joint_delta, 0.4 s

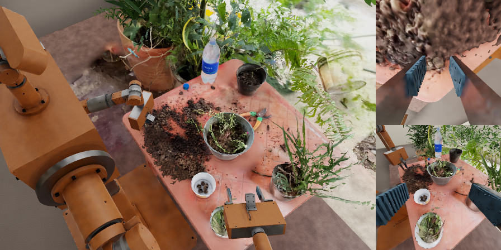R joints 104 -73 -55 -104 73 110 -60, 386 -343 296, 44 75 -50, 86 -50 0, 88. L joints -84 -98 126 -111 10 110 24, 312 225 36, 1 -1 -100, -82 -57 0, 33. Camera 67 -482 1189, 30 43 -85, 82 -57 0

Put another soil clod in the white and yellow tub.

L507501495520500479501499
